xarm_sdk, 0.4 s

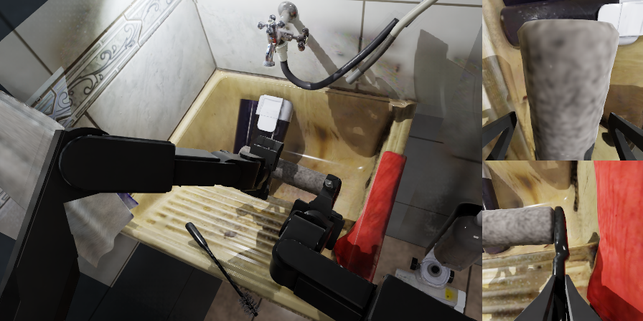R 521 -98 287, 66 2 -75, -11 -99 -12, 10. L 612 73 263, 61 3 -79, 79 -8 61, 99. Camera 211 -217 986, 44 41 -80, 43 -88 -21
right.set_servo_cartesian([521.0, -97.6, 287.3, -171.0, -40.3, -12.0])
right.set_gripper_position(85)
left.set_servo_cartesian([611.5, 73.1, 262.7, 142.6, -4.1, 87.7])
left.set_gripper_position(841)

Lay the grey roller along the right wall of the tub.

right.set_servo_cartesian([519.9, -98.0, 283.5, -171.5, -39.9, -11.7])
right.set_gripper_position(0)
left.set_servo_cartesian([614.2, 68.6, 265.8, 142.2, -4.0, 87.4])
left.set_gripper_position(819)
